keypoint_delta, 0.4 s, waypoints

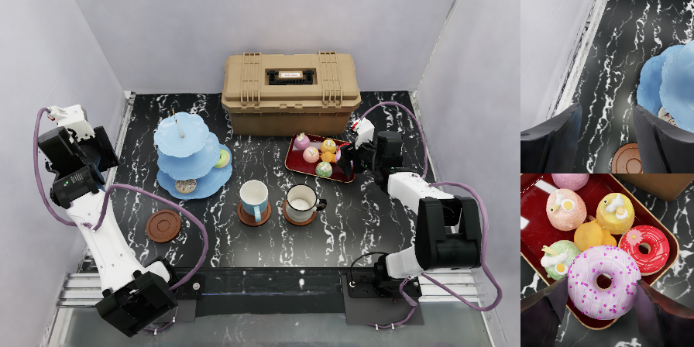R 257 855 562, -42 52 74, 86 -3 51, 61. L -427 662 458, -27 48 84, 95 -1 31, 49. Camera 947, -2 86 51, 100 3 0

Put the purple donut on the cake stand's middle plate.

R439443554456465458415468485 L500500500505500502496500499
